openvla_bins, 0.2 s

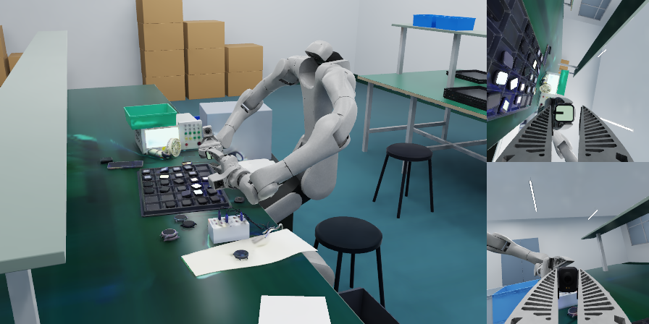R -128 -39 1891, 7 12 -99, -98 17 -5, 35. L -121 -15 1843, -51 -33 80, -16 -87 -46, 50. Camera 806, 0 -94 -34

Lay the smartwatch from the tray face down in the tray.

120 131 131 144 132 124 48 130 133 125 105 137 125 109
